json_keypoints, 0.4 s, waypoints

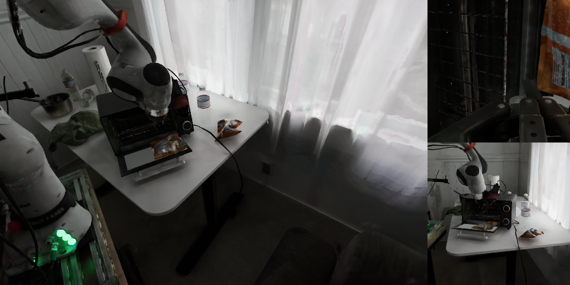R 396 193 140, 7 58 -81, -12 -80 -58, 0. Camera 178 -563 647, 41 65 -63, 82 -57 -6
{"arm": {"points": [387.0, 124.2, 237.7, 396.9, 201.5, 145.9, 394.5, 185.3, 134.2]}}

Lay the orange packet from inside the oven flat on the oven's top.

{"arm": {"points": [389.7, 133.9, 219.2, 399.4, 206.9, 124.0, 397.1, 190.3, 113.1]}}
